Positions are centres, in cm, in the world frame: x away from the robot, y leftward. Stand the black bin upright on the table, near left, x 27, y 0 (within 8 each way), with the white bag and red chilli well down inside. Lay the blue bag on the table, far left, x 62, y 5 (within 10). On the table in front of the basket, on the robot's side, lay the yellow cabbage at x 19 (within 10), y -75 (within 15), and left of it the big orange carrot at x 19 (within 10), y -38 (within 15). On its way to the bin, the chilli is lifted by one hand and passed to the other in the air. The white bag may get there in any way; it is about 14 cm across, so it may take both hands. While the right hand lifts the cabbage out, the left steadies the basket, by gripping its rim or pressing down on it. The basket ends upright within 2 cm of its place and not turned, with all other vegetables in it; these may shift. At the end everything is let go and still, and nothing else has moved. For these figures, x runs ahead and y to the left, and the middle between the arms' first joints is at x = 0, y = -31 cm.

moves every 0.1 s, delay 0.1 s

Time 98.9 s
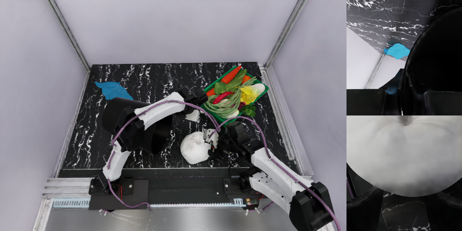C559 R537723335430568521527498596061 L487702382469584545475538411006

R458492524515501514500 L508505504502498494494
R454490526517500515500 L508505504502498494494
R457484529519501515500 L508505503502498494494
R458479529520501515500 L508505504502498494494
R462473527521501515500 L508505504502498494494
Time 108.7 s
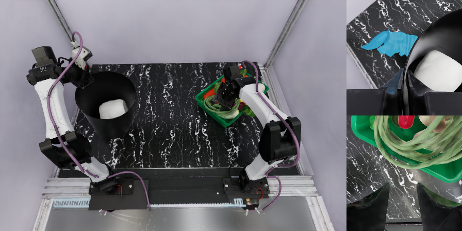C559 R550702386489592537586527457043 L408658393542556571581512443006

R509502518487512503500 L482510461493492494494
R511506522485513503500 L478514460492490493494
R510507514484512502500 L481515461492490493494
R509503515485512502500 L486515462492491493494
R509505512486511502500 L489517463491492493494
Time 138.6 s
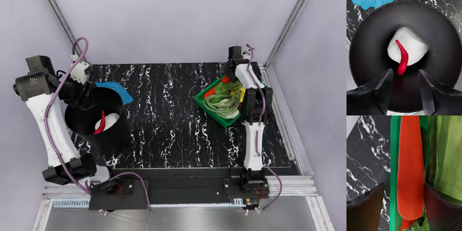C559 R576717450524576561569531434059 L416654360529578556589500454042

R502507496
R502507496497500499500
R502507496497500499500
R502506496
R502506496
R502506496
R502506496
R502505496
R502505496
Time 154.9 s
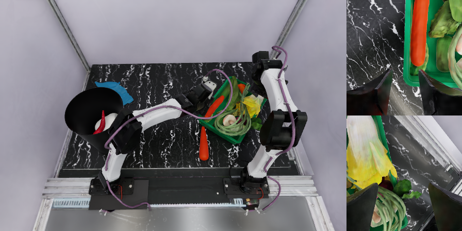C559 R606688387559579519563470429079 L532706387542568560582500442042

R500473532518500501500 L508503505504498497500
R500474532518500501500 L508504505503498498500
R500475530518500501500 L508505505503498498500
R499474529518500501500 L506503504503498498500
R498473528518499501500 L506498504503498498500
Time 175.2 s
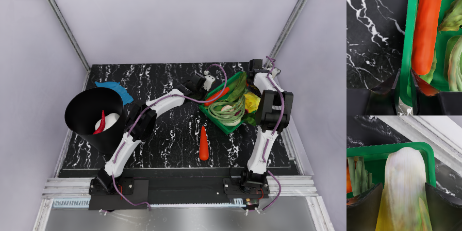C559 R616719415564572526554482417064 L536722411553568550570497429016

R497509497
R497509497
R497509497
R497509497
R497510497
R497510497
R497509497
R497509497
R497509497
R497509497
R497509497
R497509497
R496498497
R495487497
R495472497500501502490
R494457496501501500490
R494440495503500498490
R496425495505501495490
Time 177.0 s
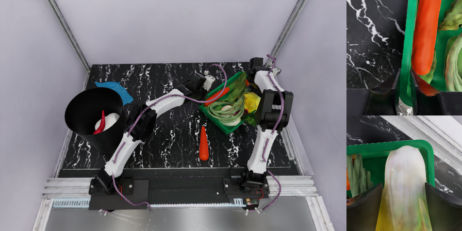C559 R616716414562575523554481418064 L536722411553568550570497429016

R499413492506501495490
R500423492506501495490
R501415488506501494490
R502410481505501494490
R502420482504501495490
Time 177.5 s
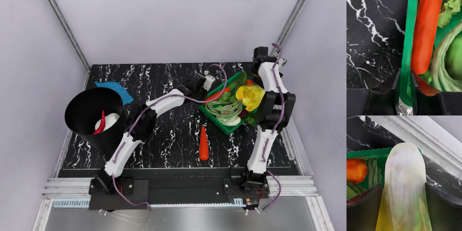C559 R616701415562575524554482418064 L536722411553568550570497429016

R504414480505501495490
R502439479502501495490
R502455480500501495490
R502475482498501496490
R502481484498501496490
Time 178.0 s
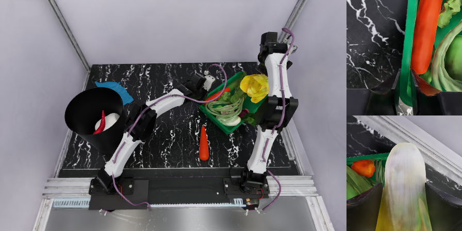C559 R616683413562573527554485417064 L536722411553568550570497429016

R503480489500501495490
R503478492501501495490
R503478493502501495490
R503480495503501495490
R502487496502500496490
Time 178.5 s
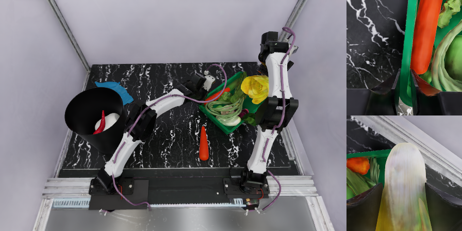C559 R616680411564572526553483417064 L536722411553568550570497429016

R501490496
R500491497
R499493498
R499496499
hold
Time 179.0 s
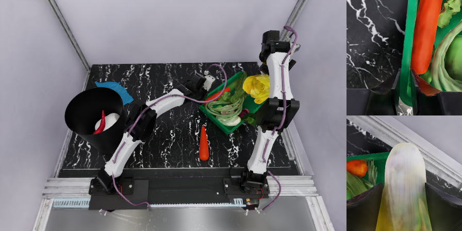C559 R617677410566570526552482417064 L536722411553568550570497429016

R499503503
R500503505
R499502504
R499503503
R499503503
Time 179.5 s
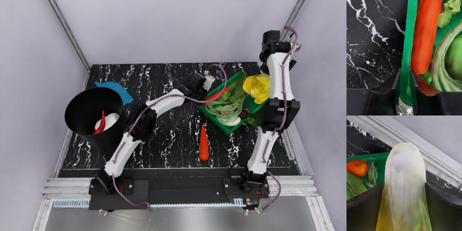C559 R617677410566570527552482417064 L536722411553568550570497429016

R499503502
R499503501
R499503501
R499503486499500501490
R500503471499501502490
R500500457
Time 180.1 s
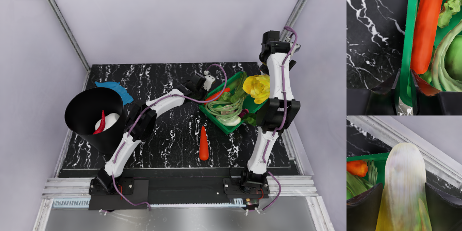C559 R617679409566571525552481417064 L536722411553568550570497429016

R500487453503501502490
R502480455506502502490
R503484456506502502490
R502493456503501503490
R501501455501500503490
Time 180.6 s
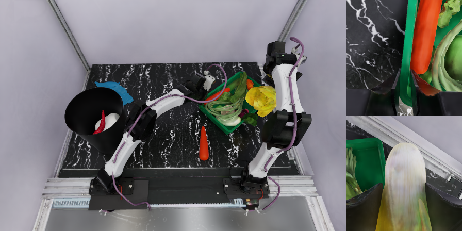C559 R617677390566571523550481416064 L536722411553568550570497429016

R500501456500500504490
R500500471501500503490
R500501471501500503490
R499507468500500503490
R498513460499500504490
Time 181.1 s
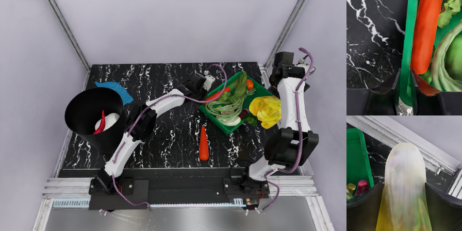C559 R618676375566571523549481415064 L536722411553568550570497429016

R498518460500500504490
R498523465501499503490
R498528473501499503490
R498536483501499503490
R499540491502499503490
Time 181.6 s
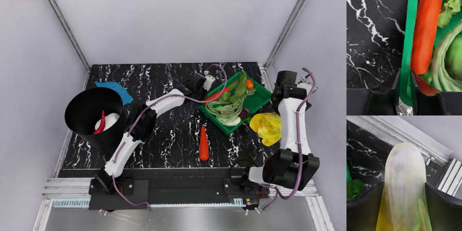C559 R618684358566573520548480415064 L536722411553568550570497429016

R499539496502498502490
R499540498503498502490
R499539500504499502490
R499535501504499502490
R500534503504499502490
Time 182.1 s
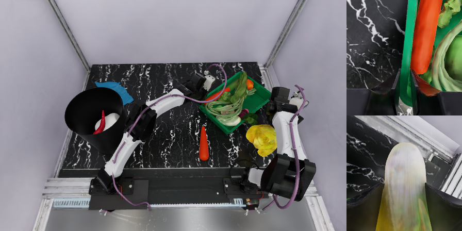C559 R617701353565574519549479415064 L536722411553568550570497429016

R500531506504499501490
R501523507504499501490
R500520507504499501490
R500517507504499501490
R500520506503500502490
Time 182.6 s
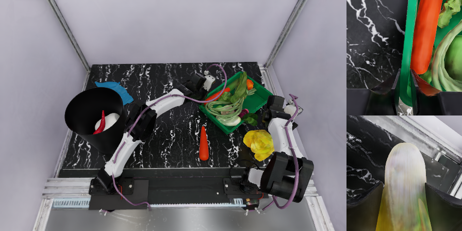C559 R617711353565573520549480415064 L536722411553568550570497429016

R499516504
R499514504
R499514504
R499518502
R498519501499500503490
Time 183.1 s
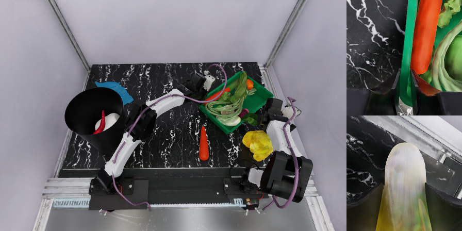C559 R617714353566572522549482414064 L536722411553568550570497429016

R498518501499500503490
R498518501499500503490
R499514502
R498512502499500503490
R498509501
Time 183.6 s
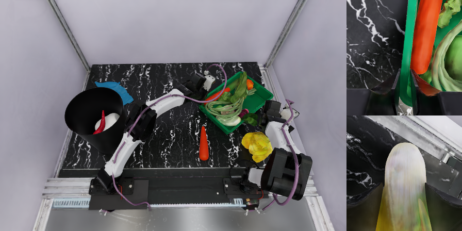C559 R617718353565572522549482415064 L536722411553568550570497429016

R498508501499500503490
R498508500499500503490
R498508500499500503490
R498508500
R498506500
R499504499
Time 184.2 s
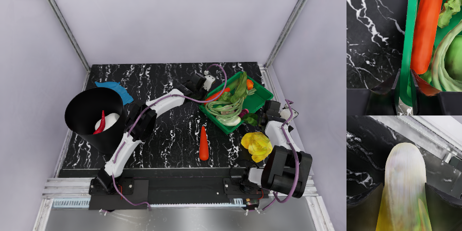C559 R617719354564573522549482415064 L536722411553568550570497429016

hold
hold
hold
hold
R500500500500500500523
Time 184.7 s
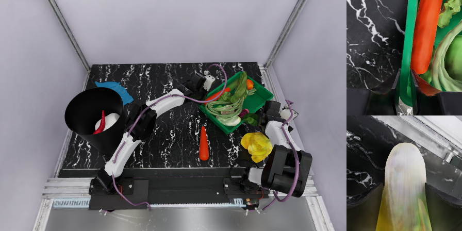C559 R617720354564574521549482415064 L536722411553568550570497429016

R499500500500500500523
R499488499500500500521
R500474499
R500459499
R501445502
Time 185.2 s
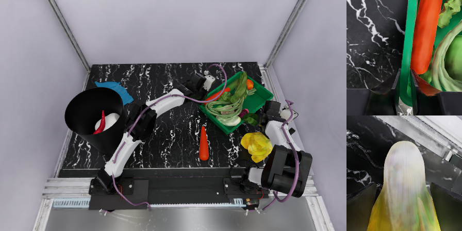C559 R617718353563575520549482415085 L536722411553568550570497429016

R501432504
R500429502500499500500
R500446512498498502500
R500465522498497504500
R500485528496496505500
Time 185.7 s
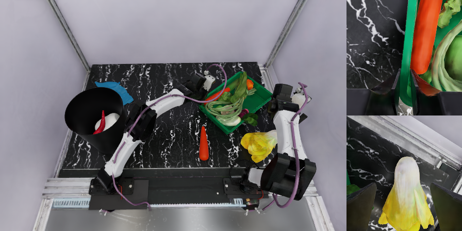C559 R619693361564572527550488414085 L536722411553568550570497429016

R499498534496495506500
R500498539499495505500
R501496544502494504500
R502496547503494504500
R503495551505494503500
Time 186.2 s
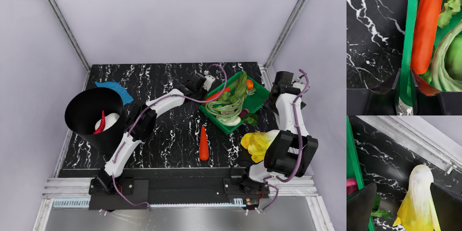C559 R620696373558577525553487416085 L536722411553568550570497429016

R503494554506494503500
R503497555506493503500
R502500554506493503500
R500502551506493502500
R499499539505494501500
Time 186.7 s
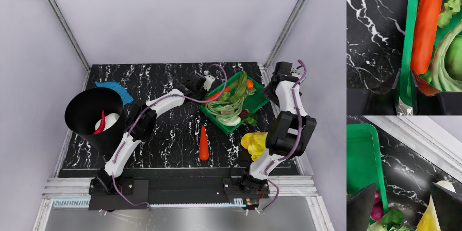C559 R622700390552580530557493418085 L536722411553568550570497429016

R498500532505494500500
R498500526505494500500
R499501525505495500500
R499502523504495500500
R499502521504495499500
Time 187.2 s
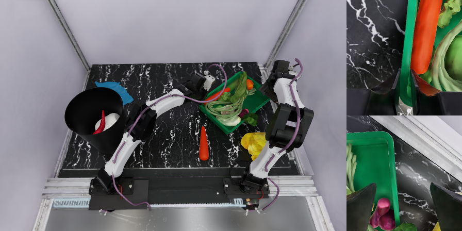C559 R622706398549581533559497419085 L536722411553568550570497429016

R499499519504495499500
R499498518504495498500
R499499516503496499500
R498502514501496499500
R498503513501496499500
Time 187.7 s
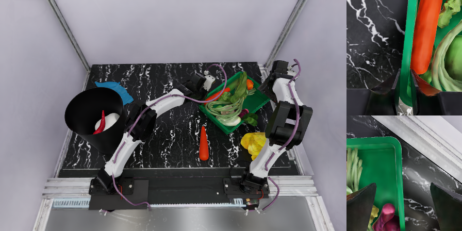C559 R622708402547580536560500420085 L536722411553568550570497429016

R498500512501496499500
R498496511502496498500
R498494509501496498500
R497494508501496498500
R497494507501497498500
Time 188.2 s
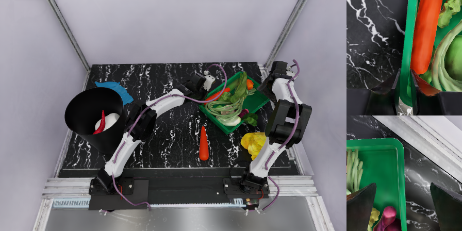C559 R622710403547580536561500420085 L536722411553568550570497429016

R497494507501497499500
R498494507501497499500
R499495506
R500495504
R500497503
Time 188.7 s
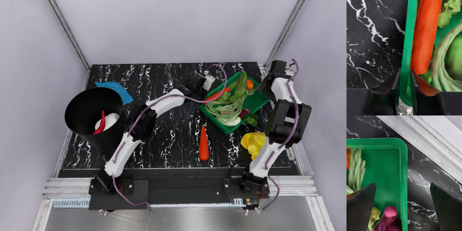C559 R621709404547580538563500422085 L536722411553568550570497429016

R500498501
R500498501
hold
hold
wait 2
R500511500500500500466
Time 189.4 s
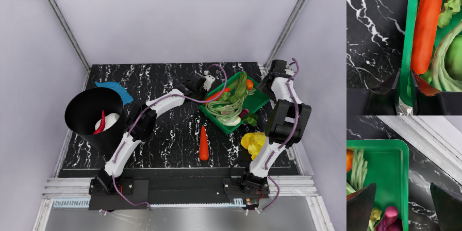C559 R621708405547580539563500423085 L536722411553568550570497429016

R500521500500500500466
R500521500499501500476
R499530496
R498531495
R498531494
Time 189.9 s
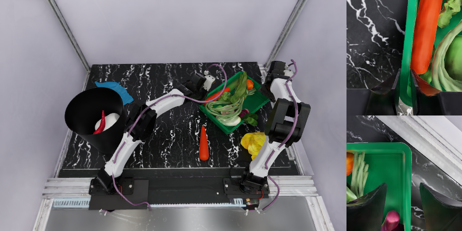C559 R622712407547579540563501423052 L536722411553568550570497429016

R499525494
R499522495
R500520494
R499520493
R499522492
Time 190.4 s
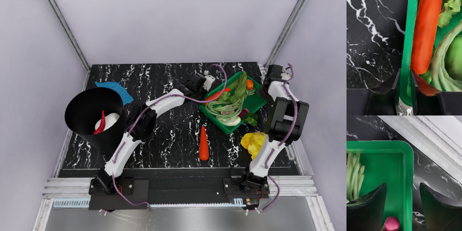C559 R621717407547579540563501423052 L536722411553568550570497429016

R499522492
R499522493
R499520492
R499517492
R498514492
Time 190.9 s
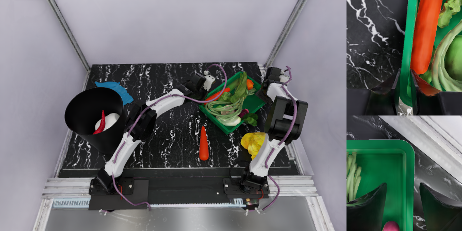C559 R621721407547579540563501423052 L536722411553568550570497429016

R499512492
R498512491
R499511491
R499508494
R501503498
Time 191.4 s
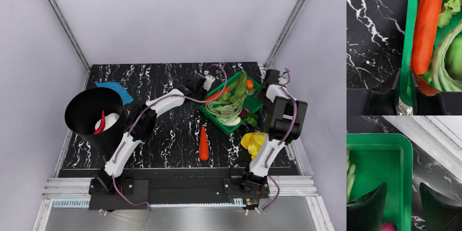C559 R621724405546580538563500423052 L536722411553568550570497429016

hold
hold
hold
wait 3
R501499499500500500460
R500499500500500500460
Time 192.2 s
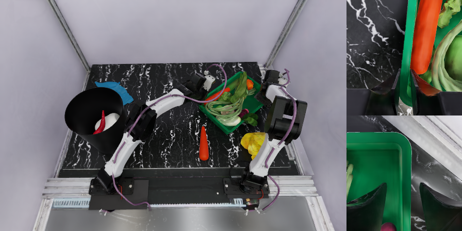C559 R621724405547580538563500422046 L536722411553568550570497429016

R500499500500500500460
R499499500500499500485
R499499500500499500486
R499499499500499500486
R499500499
